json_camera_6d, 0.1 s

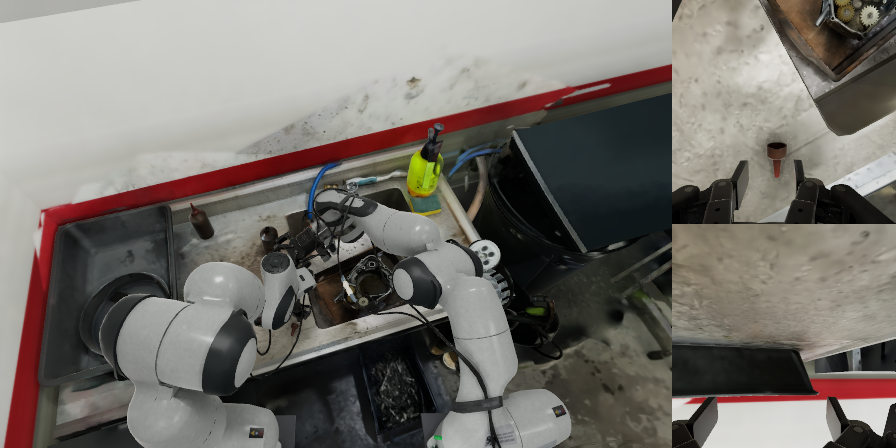R -202 141 1288, -79 61 4, 51 71 -49, 90. L -138 291 1220, 2 57 82, 97 17 -14, 43. Camera 1256, -1 -56 -83
{"right": {"position": [-0.202, 0.141, 1.288], "rotation": [0.328, 0.368, 0.870, 0.511, 0.705, -0.491], "gripper": 0.090}, "left": {"position": [-0.138, 0.291, 1.220], "rotation": [0.223, -0.806, 0.548, 0.975, 0.173, -0.143], "gripper": 0.043}}

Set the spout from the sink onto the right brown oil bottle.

{"right": {"position": [-0.202, 0.141, 1.288], "rotation": [0.328, 0.369, 0.870, 0.510, 0.706, -0.492], "gripper": 0.090}, "left": {"position": [-0.138, 0.302, 1.218], "rotation": [0.226, -0.809, 0.543, 0.974, 0.184, -0.131], "gripper": 0.043}}
